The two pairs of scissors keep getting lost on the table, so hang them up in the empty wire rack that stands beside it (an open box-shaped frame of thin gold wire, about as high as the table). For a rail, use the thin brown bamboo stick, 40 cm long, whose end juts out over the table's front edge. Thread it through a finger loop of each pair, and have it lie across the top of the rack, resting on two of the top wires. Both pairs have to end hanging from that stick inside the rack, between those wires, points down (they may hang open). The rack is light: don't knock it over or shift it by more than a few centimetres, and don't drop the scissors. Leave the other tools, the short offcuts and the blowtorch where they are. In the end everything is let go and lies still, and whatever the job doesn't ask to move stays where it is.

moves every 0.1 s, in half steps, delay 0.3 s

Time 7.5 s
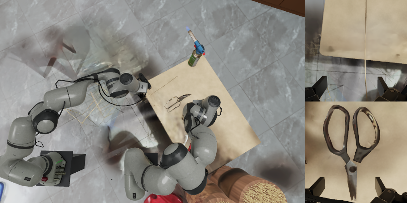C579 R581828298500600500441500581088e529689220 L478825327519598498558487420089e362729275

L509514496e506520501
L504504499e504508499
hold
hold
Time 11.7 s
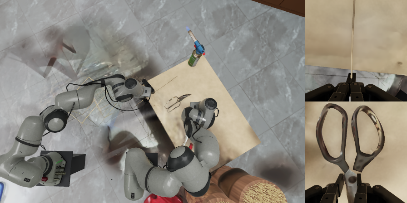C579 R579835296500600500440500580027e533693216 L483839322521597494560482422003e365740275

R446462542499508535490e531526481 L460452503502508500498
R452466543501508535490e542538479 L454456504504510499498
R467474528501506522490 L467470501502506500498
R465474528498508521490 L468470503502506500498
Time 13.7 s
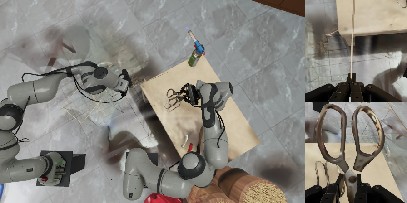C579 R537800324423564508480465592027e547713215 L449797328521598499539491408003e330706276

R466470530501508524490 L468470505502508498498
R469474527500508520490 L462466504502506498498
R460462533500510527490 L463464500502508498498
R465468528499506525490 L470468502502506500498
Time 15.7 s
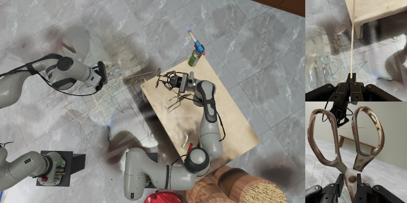C579 R506782347403504524522469592027e553735220 L420770332522597504521499402003e305692264

R499488506 L498494498
R503490503
R506490501
R506490501
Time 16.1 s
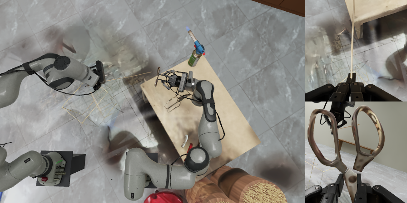C579 R504781348403500525524469592027e553736220 L418769332523597504520500402003e304692263

R504494499
hold
hold
hold
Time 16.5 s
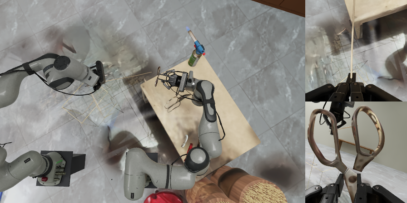C579 R505780348403500525524469592027e553736220 L419769332523597504520499402003e304692263

hold
R490494494
R481490490
R475494489
R476500493
R468504495
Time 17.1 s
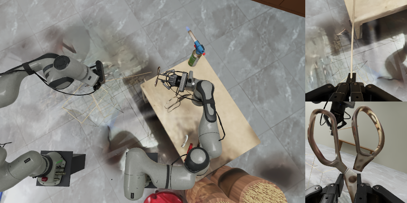C579 R503779347403500524523469592027e554736220 L419768332523597504520499402003e304692263

R460504494
R453506492 L513498501
R453506492 L523498503
R451508490 L538498506
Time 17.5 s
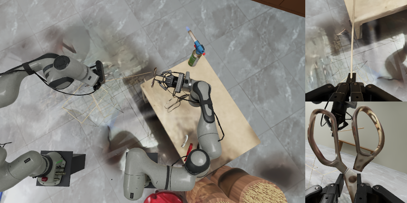C579 R498779346403500525523469592027e554735218 L419768332523597504520499402003e304692263

R447508491 L543498509
R443510492 L545496511
R445510491 L543496511
R445510491 L543496511
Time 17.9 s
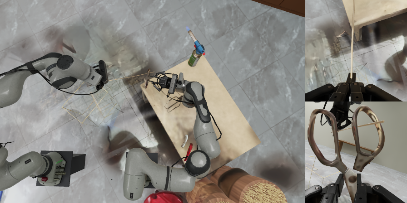C579 R488781345403500525523469592027e554734217 L424768333524597504519499402003e308693265

R445508491 L543496511
R443508494 L545496511
R443510494 L543496511
R469506497 L524496509
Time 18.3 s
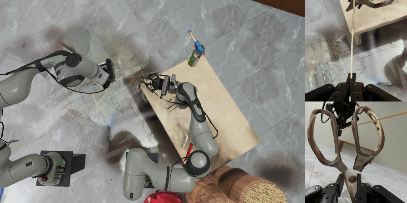C579 R475783343403500525523469592027e554734217 L435767334524597503519499402003e317695268

R472506496 L522496508
R474504495 L520496508
R462506494 L528498508
R475504499 L518500506
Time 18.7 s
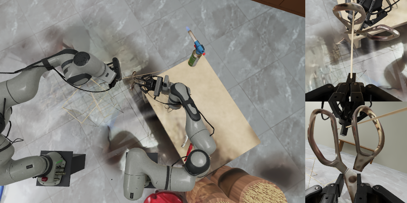C579 R467784342403500525523469592027e554734218 L441766336524597503519499402003e323698270

R485502499 L511498506
R487502499 L510498506
R483504496 L513498503
R483504498 L513500505
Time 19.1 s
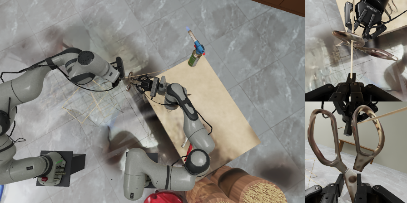C579 R462785341403500525523469592027e554735219 L446766336524597503519499402003e328699271

R485504499 L510498506
R485504499 L510498506
R484504499 L511500504
R489502498 L507500503
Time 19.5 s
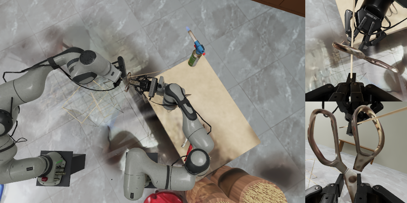C579 R459785340403500525523469592027e554735219 L448765337524597503519499402003e330700272

hold
L498498502
L497498503
hold
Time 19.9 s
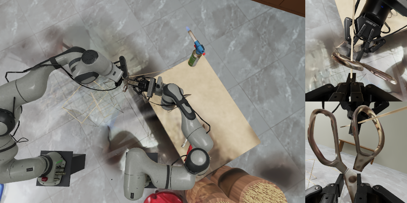C579 R457785340403500525524469592027e553736220 L450765337524597503519499402003e332701272

hold
hold
hold
hold
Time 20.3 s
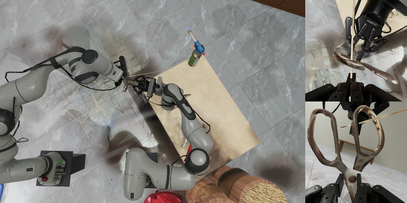C579 R457785340403500525524469592027e553736220 L450765337523597504519499402003e332701272

R500506502
R501510506
R499512506
R500510508
R499506504500500502535
R502504502500500500535
R502504500500500500535
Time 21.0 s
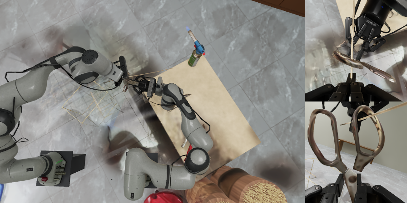C579 R456787341403500525524469592027e553736220 L449765337523597504519499402003e332701272

R502502500500500500525
R500502500500500500515
R500502500500500500506
hold
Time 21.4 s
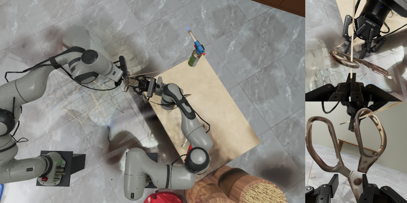C579 R457787341403500526524469592051e553737221 L449765337523597504520499402003e332701272

hold
hold
hold
hold
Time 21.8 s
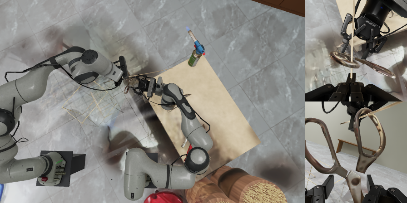C579 R457787341403500526524469592062e553737221 L449765337523597504519499402003e331700272

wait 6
R529502504 L476502495
R557504510 L449502493
R580504509 L430500489
R548502504 L455496491
R540504504 L463498488
R549506508 L456500487
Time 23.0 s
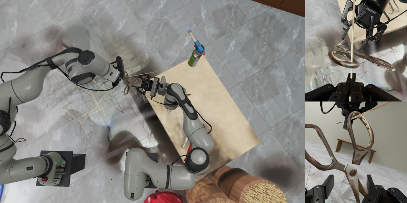C579 R464788343404500526525469592062e554737220 L443765337523597504520499402003e327699271

R576506510 L434498490
R577506498505492495500 L429498493
R568508491510486492500 L435500492
R542506495507488494500 L459500492
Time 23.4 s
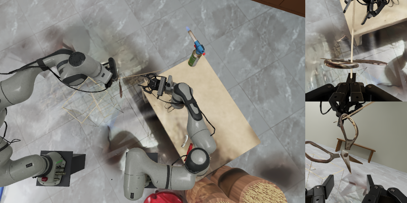C579 R475789345404500526525469592062e554738219 L433765335523597504520499402003e317695268

R534508488510484492500 L465498499
R532512477519478486500 L468500503
R549512471523474483500 L455502508
R555510472521474483500 L449502509
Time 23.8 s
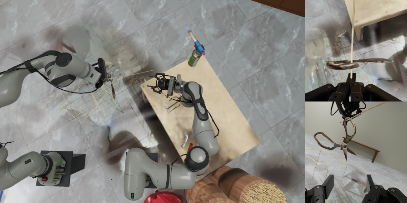C579 R488791343402503519517463591062e554738221 L422765334523597504520499402003e307692264

R545514470521474483500 L456500505502500498498
R545512472521474483500 L460500503
R547512471521474483500 L456502505
R549510471521474483500e497518515 L455502508
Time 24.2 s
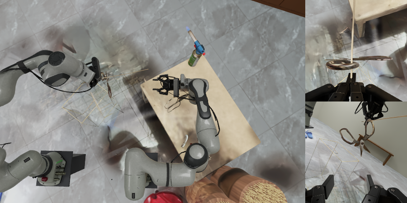C579 R498794337401515501493447584062e553738225 L412766336523597504520499402003e300692262

R547510473523474483500e499524513 L457502509
R547510473523474485500 L457500507
R549512469521474485500 L455500508
R547508473521472483500 L454500506
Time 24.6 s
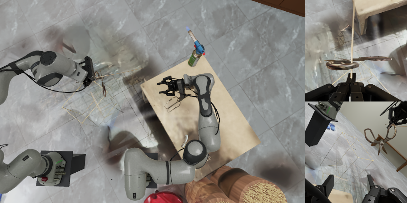C579 R506797331404527488473438573062e552738229 L404766337524597505520500402003e295692259

R547510473522472481495e501514504 L457502507502500498498
R547510471523474483495e506542490 L456502505
R549512469521476485500 L457502507
R549512469521476485500 L455500508
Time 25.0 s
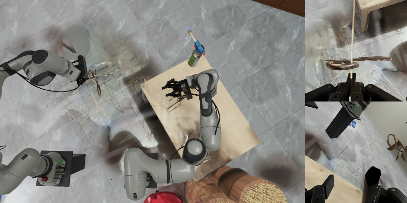C579 R517800325414543473450432553060e551742230 L393767339524597505521500402003e288693256

R547508473522474481500 L457500507
R542506475518480478500 L456500505
R523504483507492486500 L474500504
R505494495503498495500 L492500500
